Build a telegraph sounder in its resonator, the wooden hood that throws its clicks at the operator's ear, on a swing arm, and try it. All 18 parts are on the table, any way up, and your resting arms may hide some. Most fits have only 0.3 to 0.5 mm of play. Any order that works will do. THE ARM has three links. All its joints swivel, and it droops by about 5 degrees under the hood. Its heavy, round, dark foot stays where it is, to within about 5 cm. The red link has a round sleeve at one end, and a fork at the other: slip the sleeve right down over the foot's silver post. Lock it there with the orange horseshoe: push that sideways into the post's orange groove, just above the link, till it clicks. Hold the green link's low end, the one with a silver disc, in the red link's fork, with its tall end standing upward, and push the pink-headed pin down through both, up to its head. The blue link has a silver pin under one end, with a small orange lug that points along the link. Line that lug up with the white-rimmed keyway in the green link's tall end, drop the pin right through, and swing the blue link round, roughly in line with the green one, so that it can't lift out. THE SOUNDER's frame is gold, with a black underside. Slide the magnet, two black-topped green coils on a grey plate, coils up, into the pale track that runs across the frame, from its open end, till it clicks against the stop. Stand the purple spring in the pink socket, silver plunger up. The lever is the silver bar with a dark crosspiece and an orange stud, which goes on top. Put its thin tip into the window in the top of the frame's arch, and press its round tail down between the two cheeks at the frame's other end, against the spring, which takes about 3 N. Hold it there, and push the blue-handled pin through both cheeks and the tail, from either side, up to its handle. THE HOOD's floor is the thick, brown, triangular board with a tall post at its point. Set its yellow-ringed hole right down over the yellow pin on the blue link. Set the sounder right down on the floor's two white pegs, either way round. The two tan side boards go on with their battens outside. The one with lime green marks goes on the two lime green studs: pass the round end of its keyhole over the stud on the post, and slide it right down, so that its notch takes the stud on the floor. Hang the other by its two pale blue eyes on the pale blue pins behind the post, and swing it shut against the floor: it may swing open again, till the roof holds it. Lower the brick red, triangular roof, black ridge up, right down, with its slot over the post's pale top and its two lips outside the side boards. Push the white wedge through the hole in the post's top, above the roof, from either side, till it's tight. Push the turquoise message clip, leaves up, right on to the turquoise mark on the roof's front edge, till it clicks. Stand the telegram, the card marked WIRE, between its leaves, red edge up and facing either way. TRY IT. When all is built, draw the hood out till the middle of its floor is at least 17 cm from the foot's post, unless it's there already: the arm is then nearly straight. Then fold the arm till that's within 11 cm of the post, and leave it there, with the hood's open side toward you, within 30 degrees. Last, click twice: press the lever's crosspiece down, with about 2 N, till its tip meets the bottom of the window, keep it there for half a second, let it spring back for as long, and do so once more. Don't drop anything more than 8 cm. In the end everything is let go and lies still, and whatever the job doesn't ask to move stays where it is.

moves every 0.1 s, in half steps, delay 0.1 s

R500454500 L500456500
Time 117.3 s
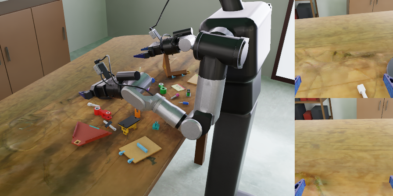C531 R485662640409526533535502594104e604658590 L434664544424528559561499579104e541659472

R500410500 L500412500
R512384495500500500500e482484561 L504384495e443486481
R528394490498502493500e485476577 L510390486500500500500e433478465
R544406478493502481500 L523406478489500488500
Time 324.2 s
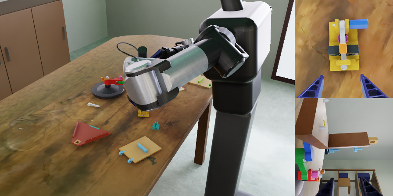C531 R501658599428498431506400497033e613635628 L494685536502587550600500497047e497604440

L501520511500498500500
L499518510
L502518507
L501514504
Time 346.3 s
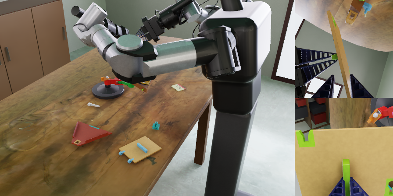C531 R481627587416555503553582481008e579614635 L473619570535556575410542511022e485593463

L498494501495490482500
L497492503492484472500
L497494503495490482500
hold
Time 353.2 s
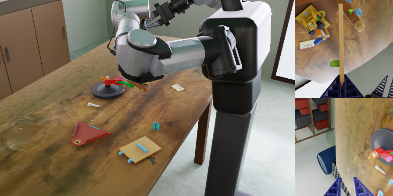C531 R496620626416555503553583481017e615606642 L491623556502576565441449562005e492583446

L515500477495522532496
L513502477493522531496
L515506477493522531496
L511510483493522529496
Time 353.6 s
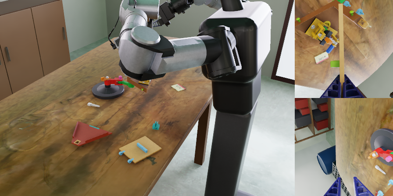C531 R496620626416555503553583481017e615606642 L494624552494579561465441573005e494580444

L509516484491522529496
L503520488489522530496
L500524492489522530496
L500524500490524528496
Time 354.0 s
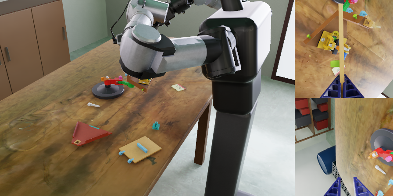C531 R496620626416555503553583481017e615606642 L494628549486581557491442581005e493580445

L497526503488524526496
L494524507488524526496
L493524508488524528496
L493522508486524527496
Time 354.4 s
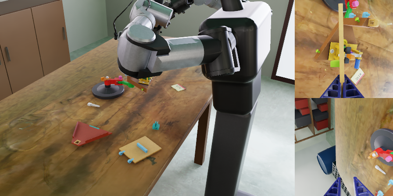C531 R496620626416555503553583481017e615606642 L492633550479582553517450585005e490582450

L493522508484524525496
L491522510484522525496
L489522509484522525496
L491520510484524525496
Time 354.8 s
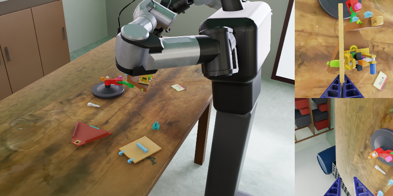C531 R496620626416555503553583481017e615606642 L490638552472584547540465585005e487584459

L490520512484524525496e488518540
L491522510482524524496e489518543
L491524510481522522496
L489522509481522522496
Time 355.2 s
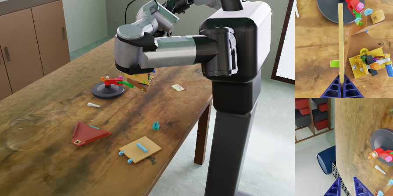C531 R496620626416555503553583481017e615606642 L488642554465584542559485579005e485587467

L491520510482522520496
L494512505488514513496
L500508506496506507496
L502508509
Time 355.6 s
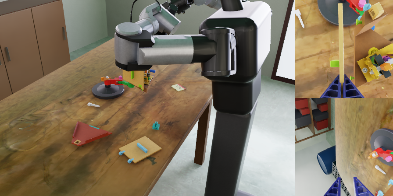C531 R496620626416555503553583481017e615606642 L486645556461583539568498573005e484587473

L507510511498502501496
L505510510
L505508510497502503496
L502506507
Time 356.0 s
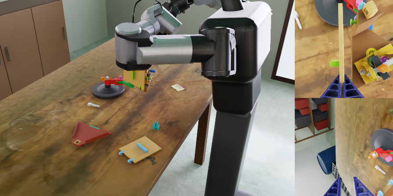C531 R496620626416555503553583481017e615606642 L488647557460584538569501572005e484588476

L501502504
hold
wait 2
R493510475491496489500
R483522451482490478500
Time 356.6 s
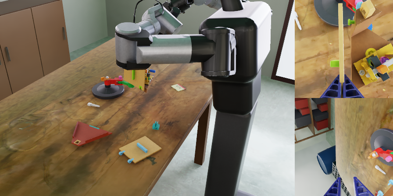C531 R495622624418558500556580480017e611605642 L488648558460584537570501572005e484589477

R477520443481490473505
R477520445481492472505
R475518443481492473505
R475520443481492472500
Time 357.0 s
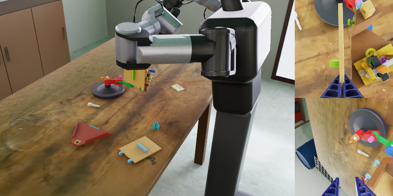C531 R491627611432572485573563473023e596604642 L488648558460584537569501572005e484589477

R477520443482492470500
R477520443481494472500
R477520443482494470506
R477522443482494468506
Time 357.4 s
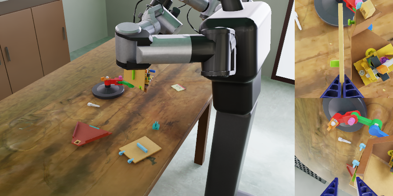C531 R487632599451582471587541471026e579603638 L488648558460584537569501572005e484589477

R477518449485494473506
R483516459488496478500
R487512467489498480500
R492504483495498488500
